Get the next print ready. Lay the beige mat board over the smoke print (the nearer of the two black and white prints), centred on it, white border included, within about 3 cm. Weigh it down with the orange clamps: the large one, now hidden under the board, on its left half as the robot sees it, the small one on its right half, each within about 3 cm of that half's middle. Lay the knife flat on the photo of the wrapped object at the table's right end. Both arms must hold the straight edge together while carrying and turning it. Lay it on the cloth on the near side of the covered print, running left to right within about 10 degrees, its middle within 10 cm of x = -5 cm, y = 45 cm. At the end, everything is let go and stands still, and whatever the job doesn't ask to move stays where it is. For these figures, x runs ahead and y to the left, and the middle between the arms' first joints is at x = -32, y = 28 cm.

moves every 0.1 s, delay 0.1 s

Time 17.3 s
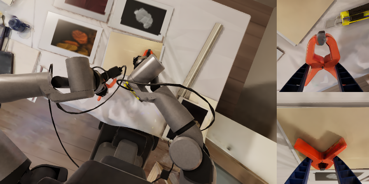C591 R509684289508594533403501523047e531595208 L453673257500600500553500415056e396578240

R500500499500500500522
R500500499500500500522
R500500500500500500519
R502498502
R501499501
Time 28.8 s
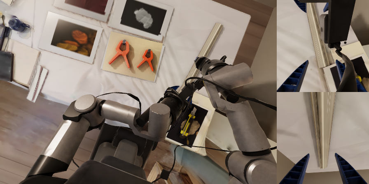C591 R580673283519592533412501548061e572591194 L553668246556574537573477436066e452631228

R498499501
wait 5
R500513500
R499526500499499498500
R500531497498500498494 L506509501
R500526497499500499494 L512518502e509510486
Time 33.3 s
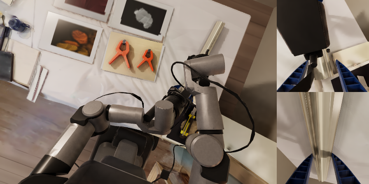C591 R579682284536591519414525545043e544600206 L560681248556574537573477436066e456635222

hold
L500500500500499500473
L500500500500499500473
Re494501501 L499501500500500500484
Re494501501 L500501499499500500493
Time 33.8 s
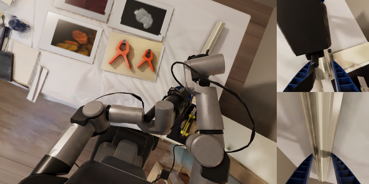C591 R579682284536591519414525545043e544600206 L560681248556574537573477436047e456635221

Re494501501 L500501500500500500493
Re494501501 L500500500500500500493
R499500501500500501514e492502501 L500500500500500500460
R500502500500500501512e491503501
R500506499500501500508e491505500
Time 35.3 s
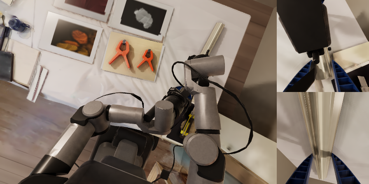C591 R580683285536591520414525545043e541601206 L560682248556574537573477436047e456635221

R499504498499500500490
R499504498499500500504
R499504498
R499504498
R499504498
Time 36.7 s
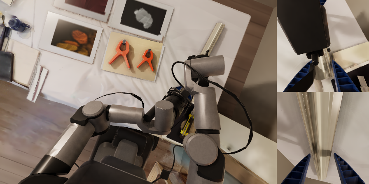C591 R579683284536591519414525545056e541601206 L560682248556574537573477436047e456635221

hold
R501501498 L500497500499500501490
R501503496 L500493501498500501490
R500503497 L500495501
R500502497e530492496
Re536490495
R496504497e550488495
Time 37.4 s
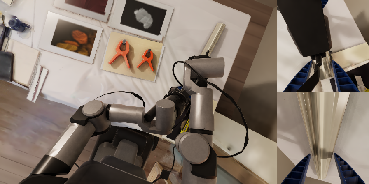C591 R581683284537591519414526544056e536602206 L560680248555575536573476436047e457634222

R494504500500499501481e557488494
R490506500500500504480e559491493
R491506498500501504488e557497492
R492506498500501504494e556501491
R492506498500501503494e555504491
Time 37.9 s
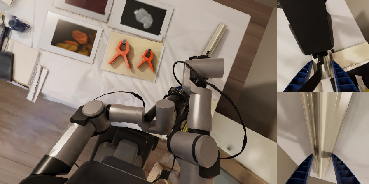C591 R582683284539590520415527544044e535598207 L560680248555576536573477436046e457634222

R492506498500501503493e553507490
R493505498499501503490e552509490
R493505498499501503490e551511490
R493505498499501503504e549512489
R494505497500501503500e547512490
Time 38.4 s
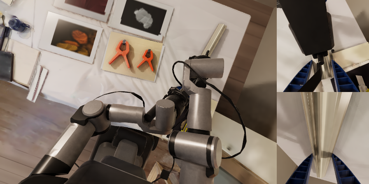C591 R581683284539590520414527544044e537596207 L560680248555576536574477437046e457634222

R495505497500501503490e544512490
R495505497500501503490e542514490 L501499499
R494505497499501503504e542517489 L501499499
R495505496e541518489 L501499499
R495505496499501502490e540516490 L501499499
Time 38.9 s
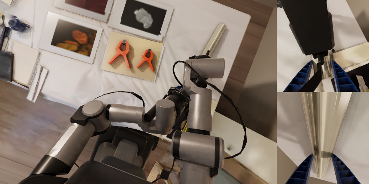C591 R581683284538590520414526544044e538596207 L559680248554576536574477437046e457634222

R495505497e539515490 L502499499
R495505497499501502504e539516490 L502499499
R495505496e539514490 L502499499
R496504496499501502490e538512490 L502498499
R496504496e539514490 L502498499
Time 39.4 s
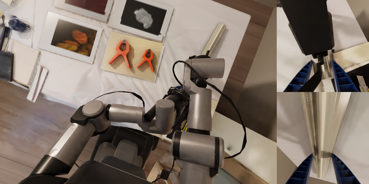C591 R581683284538590520414526544044e539596207 L559680248554576536574477437046e457634222

R496504496499501502504e539514490 L502498499
R496504496e538514490 L502498499
R496504496499500502490e539514490 L502498499
R496504496e539515490 L502498499
R495504496499501501504e539517490 L502498499
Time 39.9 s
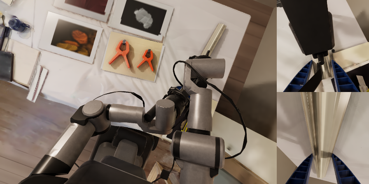C591 R581683284537591520414525544044e539595207 L559680248554576536574477437046e457634222

R495504497e540518489 L502498499
R495504497499500501490e540518489 L501498499
R496505497e540517490 L501499499
R496504497499500502504e540517489 L502499499
R496504497e541518489 L501499499
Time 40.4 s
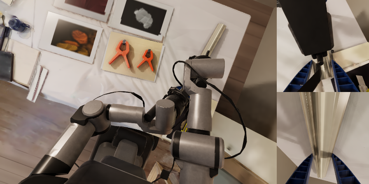C591 R581683284538590520414526545044e538595207 L560680248554576536574477437046e457634222

R496505497499500502490e540518489
R496505497e540518489 L501499499
R496505496499501501504e540517489 L501499499
R498503497498501502500 L502499499
R500501499497501502490 L501499499
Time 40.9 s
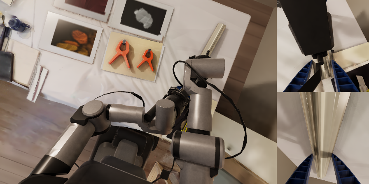C591 R581683284537591520414526544044e539596207 L560680248555576536574477437046e457634222

R501501499498501502490
R501501499499502502504
R502501499498502502500
R502501498498502502500
R502501498498502502490
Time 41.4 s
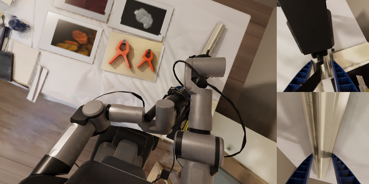C591 R580683284536591519414525543044e541601206 L559680248555576536574477437046e457634222

R502501498498502502490
R502501498498502502504
R502501498498502502500
R497498495501507506490 L493498498503504503490
R493494493502512511490 L485497497506508506490
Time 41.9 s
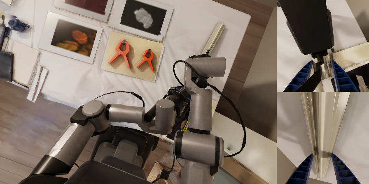C591 R580683284536592519414524544043e542600206 L559680248554576536573478436046e456634223

R489495488501516518490 L476498496509508510490
R484496486500517523490 L470501496511505513490
R484499484499517518490 L467505497508504510490
R485502484497517511490e500492501 L466508498504503506490
R486506485496514507490e496500501 L467512500501502504490
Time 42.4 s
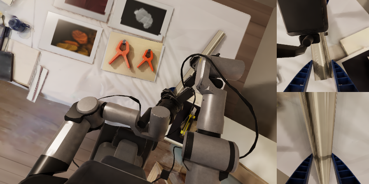C591 R573682278513598512425501566044e545593207 L547679246548578541567498426045e451633226

R491508486496511503490 L473513500
R497507489497508501490 L481511501500502501490
R499506491497505501490 L486508500
R502504493498502501490 L491506501
R504503495e500496501 L494505501
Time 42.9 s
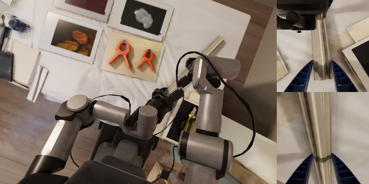C591 R567684274508599507434500576044e543595207 L538682246548578540564499423044e441635228

R505503495e499494501 L495503502
R506502496 L496503502
R505502496 L496502502
R505502496e501496500 L496502502
R505502496e500495501 L496502502
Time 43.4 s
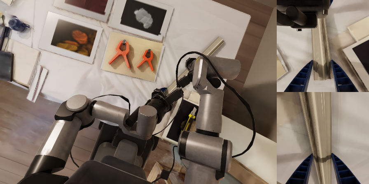C591 R567685274507599507434500575043e543595207 L538683246548578540564499423044e441636228

R505502496 L497502502
R506502496 L497502501
R506502496 L498502501
R506502496e500495501 L498502501
R505501497499502499521 L499501501
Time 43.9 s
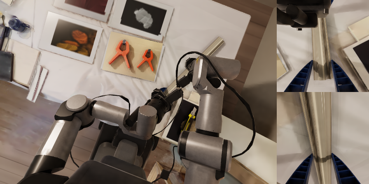C591 R567685274507600507434499576043e543595207 L537683246548578540564500423044e441636228

R504500498499502499521
R511494503501501497515e501493501
R519486509504501496500e499484502
R525477514506501494500e499478503 L501500498
R528469519507501492500e499478503
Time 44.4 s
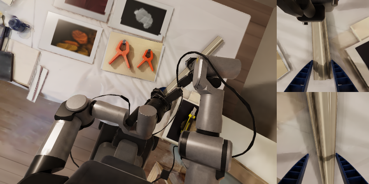C591 R570683275511599508435501576064e544595206 L537683247547579540565500424044e441636228

R517478512504501495500
R508491505
R505498500
R505499500
R505498500
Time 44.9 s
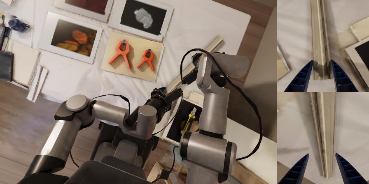C591 R574677279516598513435501576064e544592207 L537683247547578540565500424044e441636228

R506498500
R503498500
Re499495501
hold
R500499502
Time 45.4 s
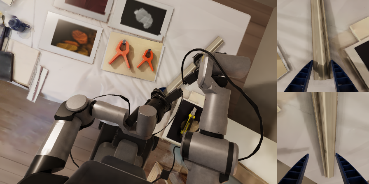C591 R576677279516598512436501577064e544591207 L537683246547578540565500424044e441636228

hold
Re498496501
Re497495501
Re497495501
Re497494501
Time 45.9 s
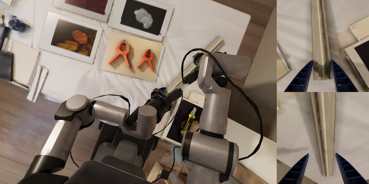C591 R576676279516598513436501576064e545592207 L537683246547578540565500424044e441636228

Re497494501
Re496494501
Re496494501
Re496494501
Re496493501
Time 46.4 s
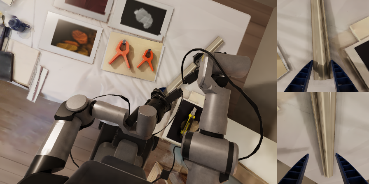C591 R576676279517598513436501576064e545592207 L537683246547578540565500424044e441636228

Re496493501
Re496493501
Re496493501
R501498502501500500500e498494501
R505492507503501499500e499494501
R509483515506501498500e501495500
R512475522508501497500e504497500
R513470525509501496500e507500498
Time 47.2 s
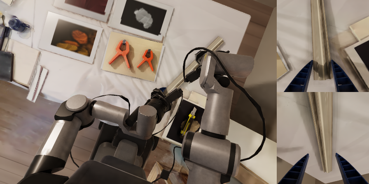C591 R578673283518597518437498577064e545590207 L537683246547578540565500424044e441636228

R510468528510500495500e509502498
R506470527510499495500e510503497
R499472526509498497500e514504496
R492479520508497498500e519508494
R484489514505495499500e525511493
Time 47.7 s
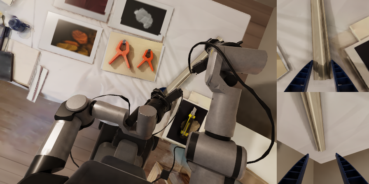C591 R583658294527591532436492576064e546587207 L537683246547578540565500424044e441636228

R477501506502495501500e533517490
R474511496498495502500e543532487
R481519488496496501500e553541484
R486527479495497501500e561541481
R489532473494497501500e568539479
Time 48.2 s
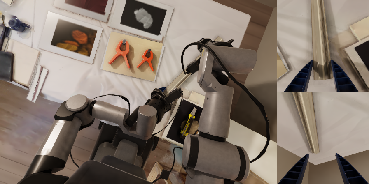C591 R576662294524592531431493572064e542582208 L537683246547578540565500424044e441636228

R492532470494498501500e572535477
R494528471496499501500e576531475
R496522475498499500500e578526474
R497513482e578522474
R497506490504498499500e578519474
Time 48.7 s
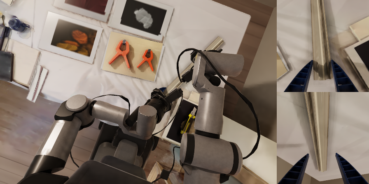C591 R574674283521596517431502573064e542587208 L537683246547578540565500424044e441636228

R497502493505498499500e578518474
R497502493505498499500e578518474
R498502493505498499500e578518474
R498502494505499499500e578517474
R498501494505499499500e579517474
R499501494505499499500e579517474
R499501494505499499500e579517474
R499501494505499499500e579517474
R499501494505499499500e579517474
R499501494505499499500e579517474
R499501494505499499500e579517474
R499501494505499499500e579517474
R499501494505499499500e579517474
R499501494505499499500e579517474
R499501494505499499500e579517474
R499501494505499499500e579517474
R499501494505499499500e579517474
R499501494505499499500e579517474
R499501494505499499500e579517474
R499501494505499499500e579517474
R499501494505499499500e579517474
R499501494505499499500e579517474
R499501494505499499500e579517474
R499501494505499499500e579517474
R499501494505499499500e579517474
R503497502501501500500e501500500
R511490508503503499500e504500499
R523478515507505498500e508500499
R534467521511507497500e512495498
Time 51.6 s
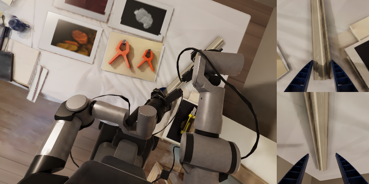C591 R575673285522596519432501574064e543588207 L537683246547578540565500424044e441636228

R540456525513508496500e515495497
R539448529515507497500e518501496
R535446527516506497500e521503494
R530447524515504497500e524506493
R520450521513501497500e529511490
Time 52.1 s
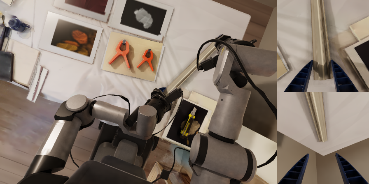C591 R592650297531588537441487579064e549584206 L537683246547578540565500424044e441636228

R510460514510499497500e537521487
R499474505506496498500e547536483
R490491497502494498500e560553478
R485509487499494499500e572562473
R481527476496494500500e582565467
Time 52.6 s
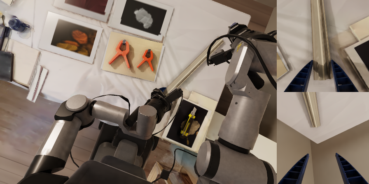C591 R594638301531583545436483575064e548574205 L537683246547578540565500424044e441636228

R480541464495494501500e593565461
R480554450492494502500e602565454
R480563437490494503500e609562448
R482565430490495502500e615558443
R484564425491496502500e618554439
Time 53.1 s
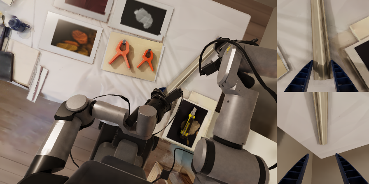C591 R588652290525592529433495574064e548577206 L537683246547578540565500424044e441636228

R484562423492496502500e621551436
R486553430496497501500e621547435
R489541442500497500500e620543435
R489534448502497499500e620540434
R489534448502497499500e620540434
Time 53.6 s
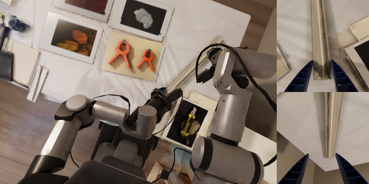C591 R586661282522596518433501574064e548582206 L537683246547578540565500424044e441636228

R490534448502497499500e620540434
R490534448502497499500e620540434
R490534448502497499500e620540434
R490533448503497499500e620540434
R490533448502497499500e620540434
R490533448502497499500e620540434
R490533448503497499500e620540434
R490533448502497499500e620540434
R490533448502497499500e620540434
R490533448502497499500e620540434
R490533448503497499500e620540434
R490533448503497499500e620540434
R490533448502497499500e620540434
R490533448502497499500e620540434
R490533448502497499500e620540434
R490533448502497499500e620540434
R490533448502497499500e620540434
R490533448502497499500e620540434
R490533448502497499500e620540434
R490533448502497499500e620540435
R490533448502497499500e620540435
R490533448502497499500e620540435
R490533448502497499500e620540435
R507496526510500497500
R515492553519500495500
R514491552522500494500e506537498
R512493540520500494500
R503505513510499496500e514552486
R496518488
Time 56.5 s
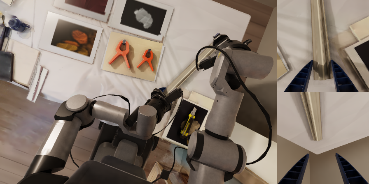C591 R591657302529584546433484572064e551597204 L537683246547578540565500424044e441636228

R493521478495499499500
R486518480493499502500e505512494
R477518480490499502500e503503498
R478521475488498501500
R477522474488498501500
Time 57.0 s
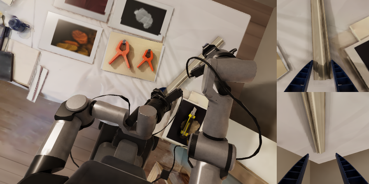C591 R584667292526589536432490573064e555609199 L537683246547578540565500424044e441636228

R474522476489498502500
R475519479491498503500
R479516482492499503500e502499499
R489509491495500501500e504496500
R504501497498499497500
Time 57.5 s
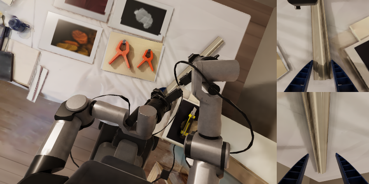C591 R572677281520596521431499572064e553612199 L537683246547578540565500424044e441636228

R503498501
hold
hold
hold
R498510496500500500496 L500498500499501501490
R494520492 L500496501
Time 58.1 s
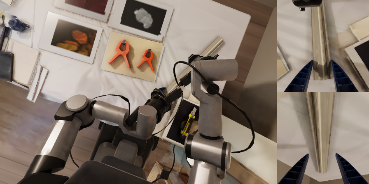C591 R572677280522595521430500571063e554612199 L537683246547579540564500424044e441636228

R494523492500500500494 L501495502
R494519496 L500497502
R496514498e505501497 L501498502
R497511499e506498499 L501498501
R505504500 L501498501
